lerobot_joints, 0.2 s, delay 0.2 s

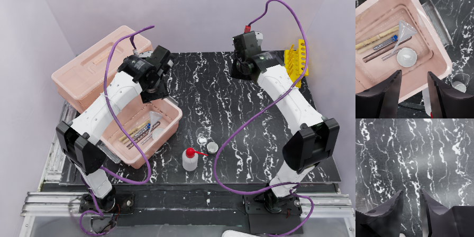R joints 21 98 98 -49 20 25, 421 -192 247, 70 -10 -71, -18 -98 -4, 23. L joints -36 100 107 -76 -23 -50, 322 118 241, 51 10 -85, 29 -95 6, 39. Camera -176 11 941, 50 3 -86, 1 -100 -3
{"right_j1.pos": 20.6, "right_j2.pos": 97.6, "right_j3.pos": 98.2, "right_j4.pos": -49.1, "right_j5.pos": 19.5, "right_j6.pos": 24.8, "right_grip.pos": 26, "left_j1.pos": -36.4, "left_j2.pos": 99.6, "left_j3.pos": 107.4, "left_j4.pos": -75.7, "left_j5.pos": -22.6, "left_j6.pos": -50.1, "left_grip.pos": 43}

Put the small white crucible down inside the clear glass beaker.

{"right_j1.pos": 9.9, "right_j2.pos": 90.1, "right_j3.pos": 84.6, "right_j4.pos": -34.9, "right_j5.pos": 8.7, "right_j6.pos": 10.4, "right_grip.pos": 25, "left_j1.pos": -43.9, "left_j2.pos": 108.4, "left_j3.pos": 115.1, "left_j4.pos": -81.6, "left_j5.pos": -23.1, "left_j6.pos": -59.9, "left_grip.pos": 53}
